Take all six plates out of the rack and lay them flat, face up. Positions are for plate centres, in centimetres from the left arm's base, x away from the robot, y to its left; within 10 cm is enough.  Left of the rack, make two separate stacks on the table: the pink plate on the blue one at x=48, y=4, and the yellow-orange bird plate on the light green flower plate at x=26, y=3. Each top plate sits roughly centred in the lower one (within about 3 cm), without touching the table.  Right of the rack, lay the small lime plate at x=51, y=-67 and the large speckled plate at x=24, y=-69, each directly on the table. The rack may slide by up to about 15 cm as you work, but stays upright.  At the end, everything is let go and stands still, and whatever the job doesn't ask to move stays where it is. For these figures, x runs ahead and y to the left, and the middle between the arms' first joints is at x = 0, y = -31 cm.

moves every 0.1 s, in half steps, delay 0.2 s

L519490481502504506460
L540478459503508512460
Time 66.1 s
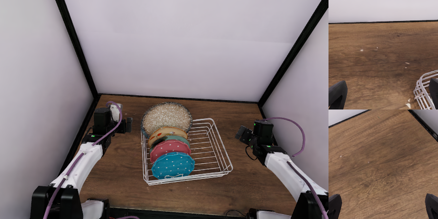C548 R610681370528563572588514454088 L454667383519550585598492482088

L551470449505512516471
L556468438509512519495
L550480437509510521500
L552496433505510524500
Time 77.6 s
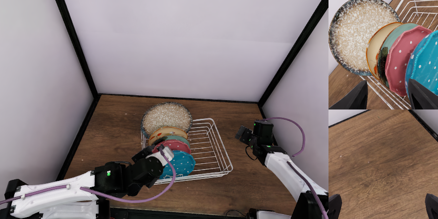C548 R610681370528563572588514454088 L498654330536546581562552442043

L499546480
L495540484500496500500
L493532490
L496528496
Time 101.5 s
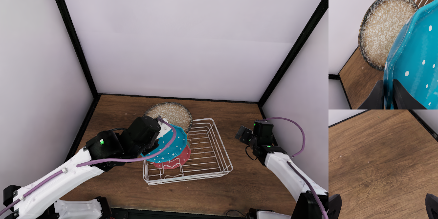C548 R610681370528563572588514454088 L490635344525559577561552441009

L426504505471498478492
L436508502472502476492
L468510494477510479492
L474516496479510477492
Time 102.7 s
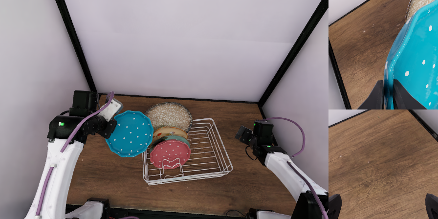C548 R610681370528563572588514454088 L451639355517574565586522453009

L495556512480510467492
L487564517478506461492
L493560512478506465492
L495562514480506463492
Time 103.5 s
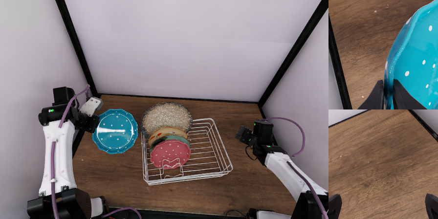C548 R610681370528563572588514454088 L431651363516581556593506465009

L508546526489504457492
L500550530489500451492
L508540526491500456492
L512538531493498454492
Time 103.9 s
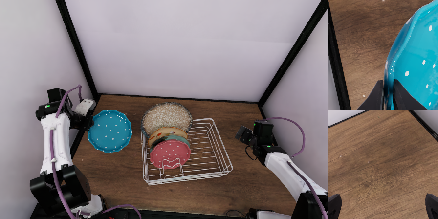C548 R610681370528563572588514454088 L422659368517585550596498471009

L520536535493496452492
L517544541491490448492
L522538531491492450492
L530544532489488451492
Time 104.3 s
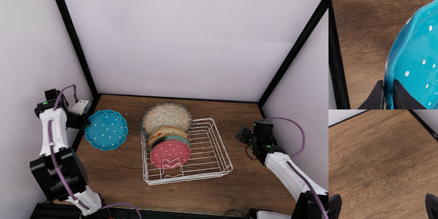C548 R610681370528563572588514454088 L414667374519586547597491477009

L538544536489486449492
L541550546487482445492
L546538533491488448492
L554544533489486449492
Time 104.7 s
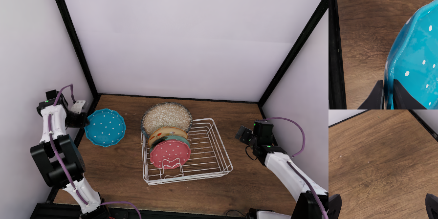C548 R610681370528563572588514454088 L409676381520587545598483488009

L562542534489484447492
L565550544487482445492
L566538536489488449492
L572544534489486449492
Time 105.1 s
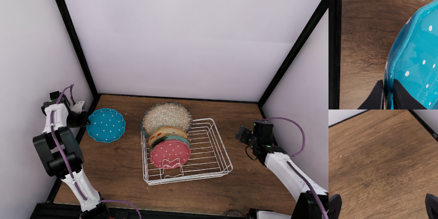C548 R610681370528563572588514454088 L406684388522588543597476500009

L576542533487484447492
L579548543487482447492
L574536533489488451492
L576542529489488449492
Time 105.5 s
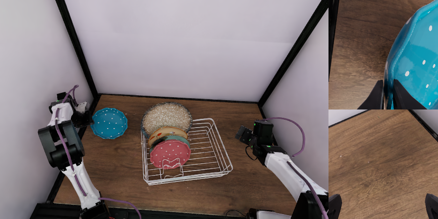C548 R610681370528563572588514454088 L407694395524588540594469512009

L578540525487486449492
L578534527489486451492
L580536525491490450492
L579530515491492452492
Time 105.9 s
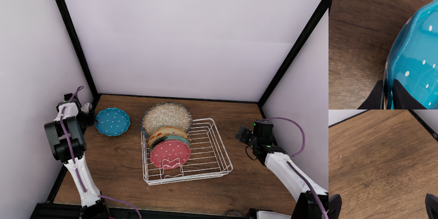C548 R610681370528563572588514454088 L408703402525589538590464523009

L575524509491494454492
L570522506491496458492
L566522498492500462492
L564522490492504464492
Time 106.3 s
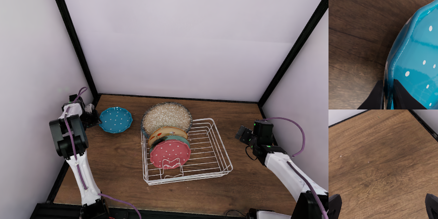C548 R610681370528563572588514454088 L411709407529588539585458531009

L561524484492506468492
L559526482492506470492
L557528480492506470492
L557532478490506471492
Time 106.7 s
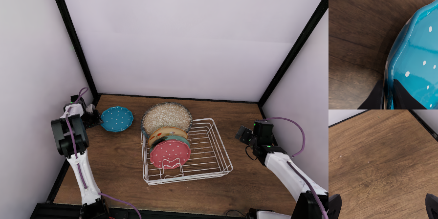C548 R610681370528563572588514454088 L412710409531586540583455534009

L557532476490508471492
L556530472488508473492
L556528470488508473492
L554526469488508475492
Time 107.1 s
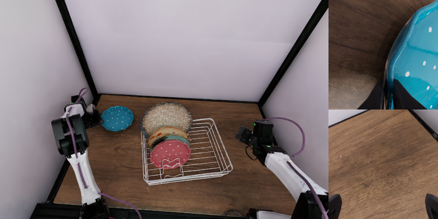C548 R610681370528563572588514454088 L412711410532585541582453533009

L554526469488508475492
L554526469488508475492
L554524469488508475492
L550520471489508477492
L541512477491508483492
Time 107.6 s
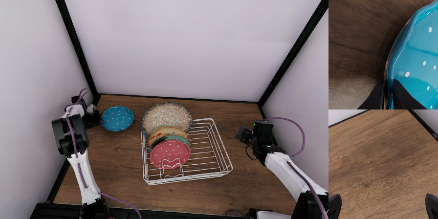C548 R610681370528563572588514454088 L413712410534585541581451534009

L527504482493506488492
L519502483493504490492
L513502483493502490492
L509502485496502492492
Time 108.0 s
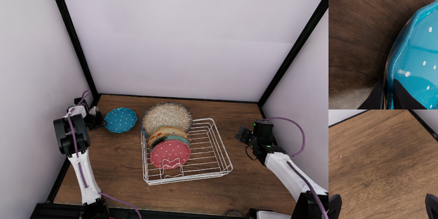C548 R610681370528563572588514454088 L417714408540584538579448533009

L507502490496500494492
L503502492496500494492
L502502494
L500502496
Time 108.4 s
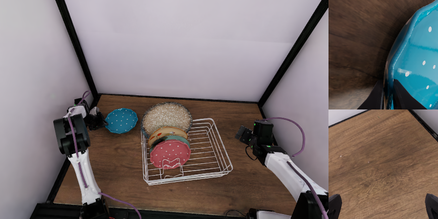C548 R610681370528563572588514454088 L418714408542583537578446531009

L496502498
L496502498
L494502500
L496502500
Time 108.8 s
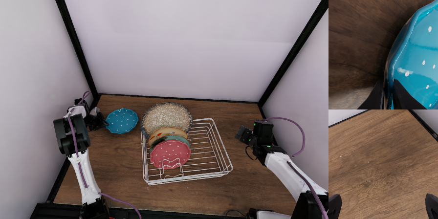C548 R610681370528563572588514454088 L419714407544582536578445531009

L496502500
L496502500
L496502500
L496502500
hold
L498502500500498502514
L498502500500498502511
L498498502500498502510
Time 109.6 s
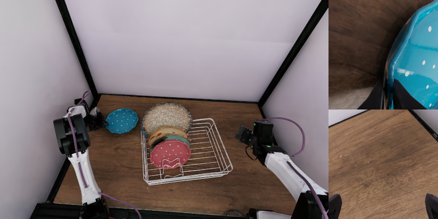C548 R610681370528563572588514454088 L419714407544582536577445532009

L490496507504500508500
L489496509505502510500
L489496509507502510500
L487496511507502512500
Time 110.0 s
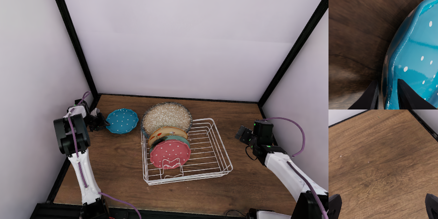C548 R610681370528563572588514454088 L421714405547582534574443535020

L487496513509502511500
L487496513509502511500
L487496513509502511500
L487496511509502511500
L489496509507502510500
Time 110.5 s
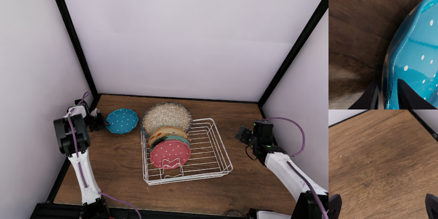C548 R610681370528563572588514454088 L421714405547582533574443536020

L490496505504502508500
L494496502502502506500
L498494500
L500494500
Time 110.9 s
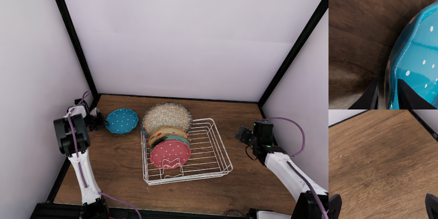C548 R610681370528563572588514454088 L419715407544583535576445534020

L502494500
L502492500
L502492500
L502492500
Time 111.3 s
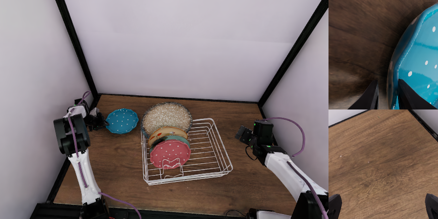C548 R610681370528563572588514454088 L419715407543583535577446534020

L502492500
L502492500
L502494500
L496482496
L490472493
L481458489
L473448488
L473428492500500498507
L472410494502498498507
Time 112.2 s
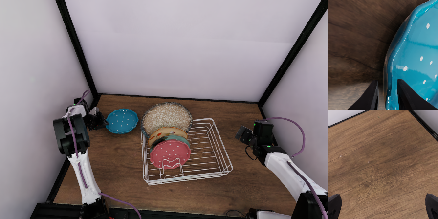C548 R610681370528563572588514454088 L419712406543583534578446533020

L505402478508506505515
L538400460517516513511
L561416446519522519507
L569434448521526523500
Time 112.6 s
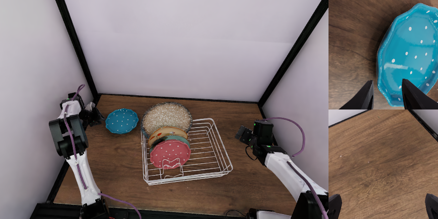C548 R610681370528563572588514454088 L416701405542583537579447530033

L558462468521522523500
L550482473520522525500
L546488473520520525500
L543486477520518525500
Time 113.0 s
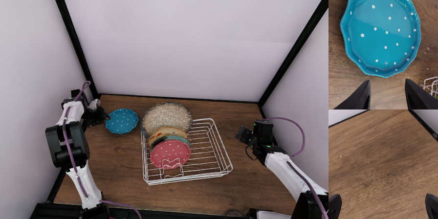C548 R610681370528563572588514454088 L428687395539583540586452515036

L547476477524518525500
L549470477528520526500
L545478479523518523500
L547478477526518524500
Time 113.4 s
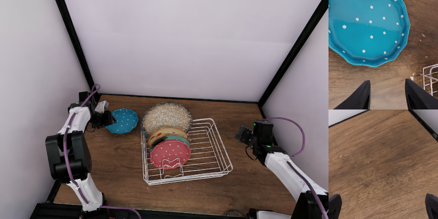C548 R610681370528563572588514454088 L438684388535583543592461501036

L547480477526518524500
L543486475523516523500
L545480475523516523500
L545478477526516524500
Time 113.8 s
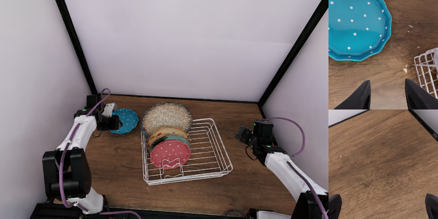C548 R610681370528563572588514454088 L448679380532581549595471486036

L541484479523514523500
L542484473525516522500
L542480471525516522500
L537484476523514521500
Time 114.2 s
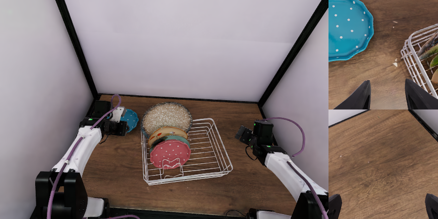C548 R610681370528563572588514454088 L457675373530578555595483472036

L540480473525514522500
L538482472527514522500
L535490476523512521500
L537486476525514520500
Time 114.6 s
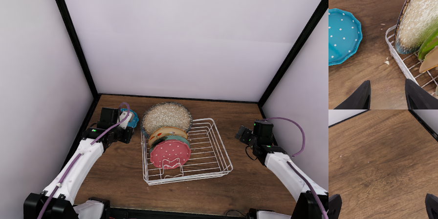C548 R610681370528563572588514454088 L465671365530574561592496460036

L539484476527514522500
L535492482523510521500
L539490478525512520500
L539490478529510522500
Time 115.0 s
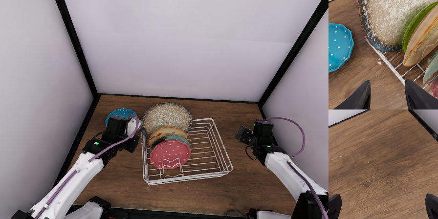C548 R610681370528563572588514454088 L474668356532569565585510449036

L531496486523508519500
L541496483527510520500
L541494487529508520500
L538500492527506518500
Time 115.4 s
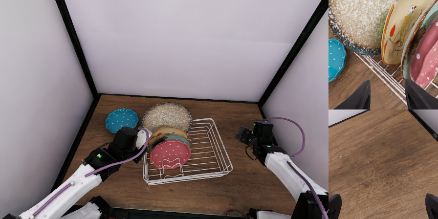C548 R610681370528563572588514454088 L481667348535564569577523440036

L538498494527506516500
L530496504527500514500
L532496504525502512500
L532498502523502511500
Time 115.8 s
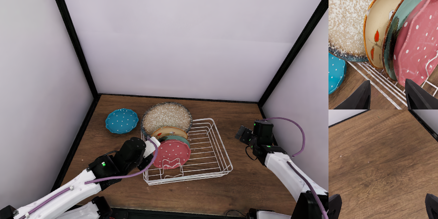C548 R610681370528563572588514454088 L488667342536559572568536436036

L519498513516496507500
L519500517516496507500
L519502521514496507500
L523508519514498507500
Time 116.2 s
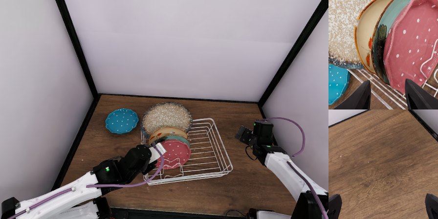C548 R610681370528563572588514454088 L492667340538555575562545436036

L525510518513500509500
L525510516512500507500
L525508516512500507500
L521508517510498505500
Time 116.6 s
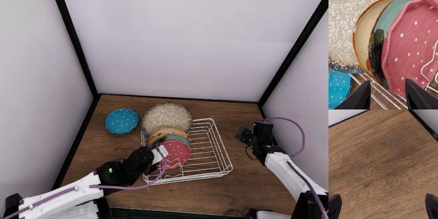C548 R610681370528563572588514454088 L494668340538552576559550437036

L515506517508496503500
L511502517506494502500
L509504517506494502500
L509504515504494502500
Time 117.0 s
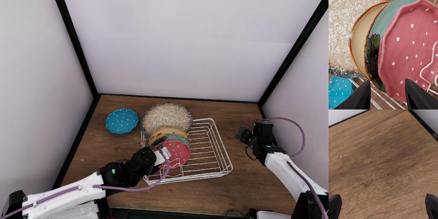C548 R610681370528563572588514454088 L496668340539551577556553437036

L507506516504494502500
L507506514
L505500510
L502498506
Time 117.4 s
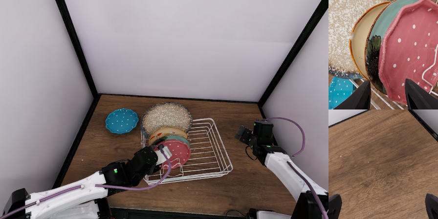C548 R610681370528563572588514454088 L497669341537550578557555438036

L500498502
hold
hold
hold
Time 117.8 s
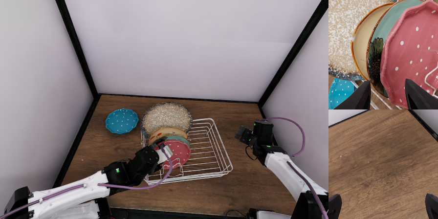C548 R610681370528563572588514454088 L497669342536549579558555440036

L501504516
L504506532498504500500
L506506530
L512508529496506498500
L521508521498508496500
L523508521498508496500
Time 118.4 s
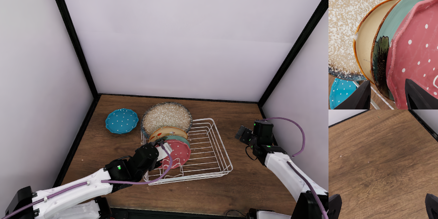C548 R610681370528563572588514454088 L496670346534549580558556441036

L521508519500506496493
L519506515500506496493
L517508513500506496495
L513508509498504496500
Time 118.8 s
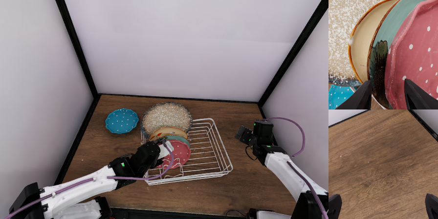C548 R610681370528563572588514454088 L499672349535550579557556439032

L513510509498504496492
L513510509498504496492
L511508509498504496495
L508506505498504496495
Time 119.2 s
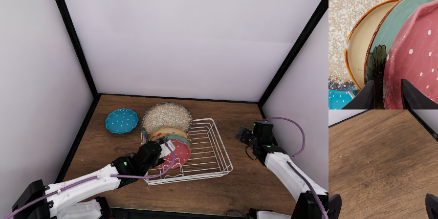C548 R610681370528563572588514454088 L500673350536550579557556439025

L506502504498504496495
L506502502
L504502500
L504504500
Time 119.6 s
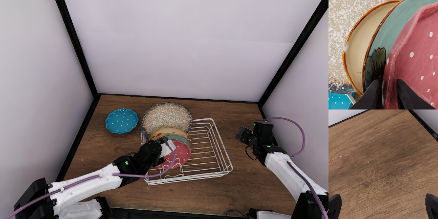C548 R610681370528563572588514454088 L501674351536549579557555439018

L502504500
L502504500500502500482
L502502500500502500482
L502502498500502500490
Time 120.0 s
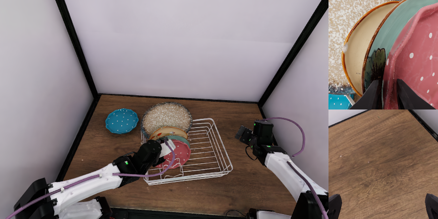C548 R610681370528563572588514454088 L501674351537549579557554439015

L502502498500502500490
L502502498500500500489
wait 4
L500502500500500500514
L500502500500500500507
L502502500500500500505
L500498500
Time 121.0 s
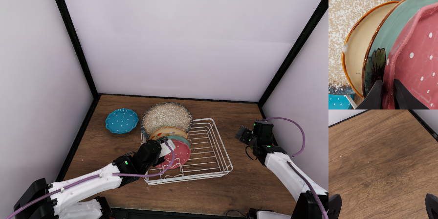C548 R610681370528563572588514454088 L501674351538549578557554438016

L500494500
L500494500
L500494500
L498492498
L496490496
L496490496
L494490496
L494490496
L494490496
L494490496
L494490496500500500483
L496492498500500500483
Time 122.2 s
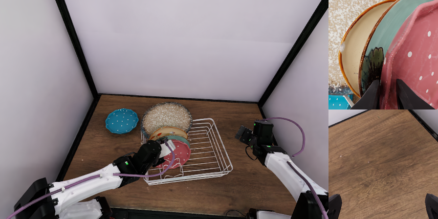C548 R610681370528563572588514454088 L501675351538550578557554438017

L498494498500500500488
L500496502500500500489
L500496502500498500489
L500496502
